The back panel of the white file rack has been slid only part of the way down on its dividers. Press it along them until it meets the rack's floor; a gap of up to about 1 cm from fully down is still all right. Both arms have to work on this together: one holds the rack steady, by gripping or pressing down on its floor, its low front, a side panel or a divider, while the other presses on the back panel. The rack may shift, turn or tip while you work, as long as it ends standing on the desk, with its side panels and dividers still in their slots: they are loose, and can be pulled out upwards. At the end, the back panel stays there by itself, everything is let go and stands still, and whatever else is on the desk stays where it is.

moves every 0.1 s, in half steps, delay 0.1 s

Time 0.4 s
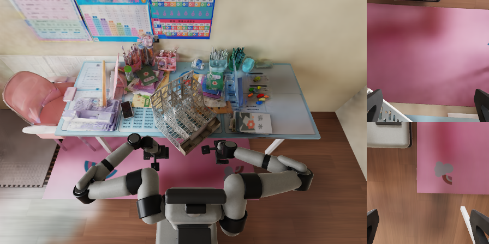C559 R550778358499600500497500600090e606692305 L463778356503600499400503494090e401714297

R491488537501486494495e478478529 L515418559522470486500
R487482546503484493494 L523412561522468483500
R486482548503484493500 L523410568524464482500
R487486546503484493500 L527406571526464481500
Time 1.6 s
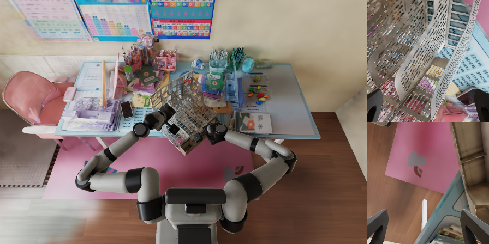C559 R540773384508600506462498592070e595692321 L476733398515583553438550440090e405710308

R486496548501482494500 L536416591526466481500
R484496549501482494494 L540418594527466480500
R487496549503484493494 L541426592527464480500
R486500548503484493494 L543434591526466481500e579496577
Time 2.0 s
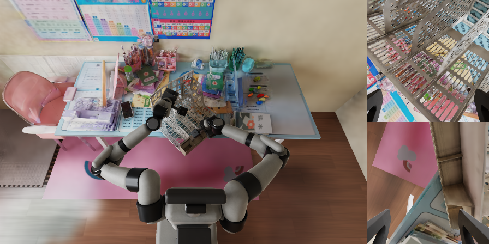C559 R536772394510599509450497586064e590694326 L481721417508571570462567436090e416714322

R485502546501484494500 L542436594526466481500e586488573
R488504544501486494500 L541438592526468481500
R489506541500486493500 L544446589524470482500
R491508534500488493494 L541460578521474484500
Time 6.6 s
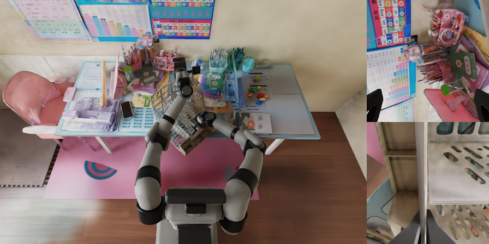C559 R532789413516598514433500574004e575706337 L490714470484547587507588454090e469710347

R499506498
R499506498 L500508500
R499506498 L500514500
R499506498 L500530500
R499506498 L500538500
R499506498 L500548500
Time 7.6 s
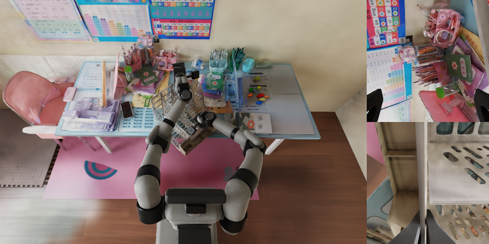C559 R532788413516598514433500574004e575706337 L490724471484545588508589456090e468715347

R501506497 L504568495
R501506497 L504562495
R499506498 L505560492
R499506498 L505546492
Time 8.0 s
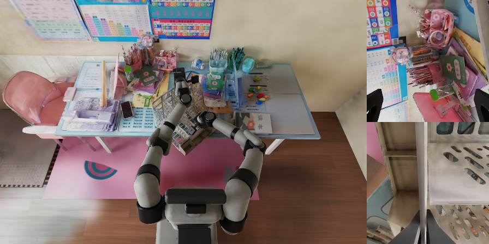C559 R532789413516598514433500574004e575706337 L490732471484544588507590456089e469719346

R499506498 L505542492
R501506497 L505540492493500497500
R501506497 L505538492492500498500
R501506497 L505538492492500498500
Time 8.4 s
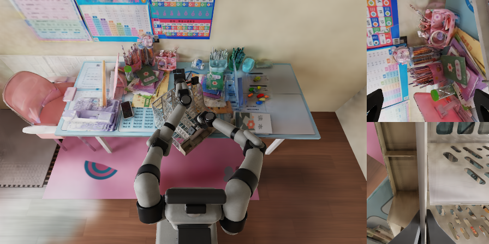C559 R532788413516598514433500574004e575706337 L490733471484543589507590458089e469720346

R501506497 L505540492492500498500
R501506497 L505538492492500498500
R501506497 L506538494491500497500
R501506497 L505540492491500497500
R501506497 L505540492492500498500
R501506497 L505538492490500499500
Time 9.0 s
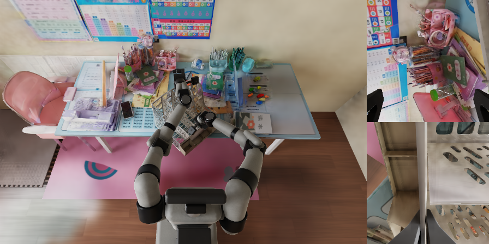C559 R532788413516598514433500574004e575706337 L490733471484543589508590458089e469720346

R501506497 L506538491490500499500
R501506497 L506518491490500499500
R501506497 L506498491490500499500
R501506497500500500540 L507474481492502498500
R499506498500500500540 L505448475
R498486497500498500540 L502440463
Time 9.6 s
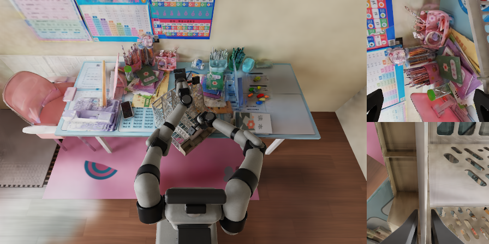C559 R532789412516598514433501574023e576706337 L492731468485547587508588453089e467720345

R496462498500498500521 L497444454
R495440489500500500517 L502454444
R496426483502500499511 L502462437
R506430472502500499533 L501476435
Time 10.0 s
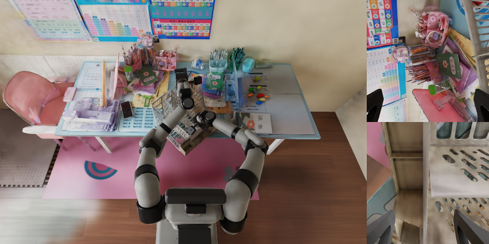C559 R530783411515598514432500573060e577703336 L494723458486548586509587452089e459721344

R512438463500500500528 L500482438
R516456463500502500516 L498490453
R514468470 L498490468
R507484481 L496490486
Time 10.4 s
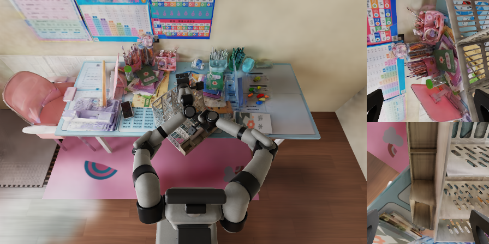C559 R531773404515598515432499573090e583696333 L495721447486549586508587452089e452721342

R503492493 L498492494
R502494499 L499492498
R502494499 L497494499
R502494499 L497492499
R501494497 L499492498
R501496497 L499494498
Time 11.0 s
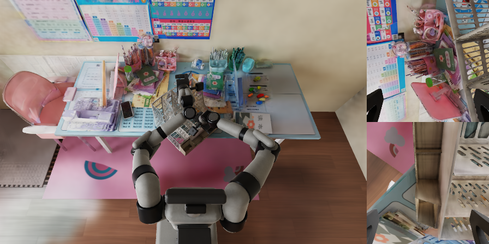C559 R532772403515598514432500573090e584694331 L494720446485548586508587452089e451721342

hold
hold
hold
hold
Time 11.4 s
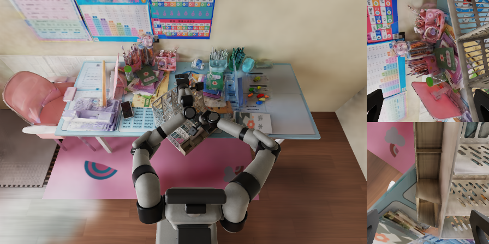C559 R532772403515598514432499573090e584694331 L494719446485548586508588453089e451721342

hold
hold
hold
hold
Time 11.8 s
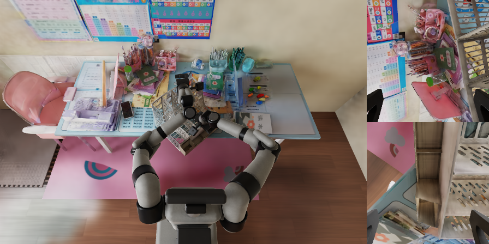C559 R532772403515598514432499573090e584694331 L494719446485548586508588453089e451720342

hold
hold
hold
hold
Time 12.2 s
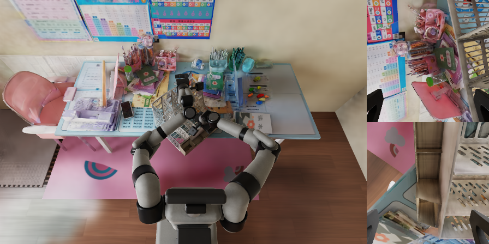C559 R532772403515598514432499573090e584694331 L494719446485548586508588453089e451720342

hold
hold
hold
hold
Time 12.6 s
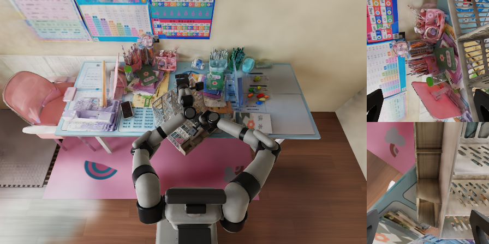C559 R532772403515598514432500573090e584694331 L494719446485548586508588453089e451720342

done
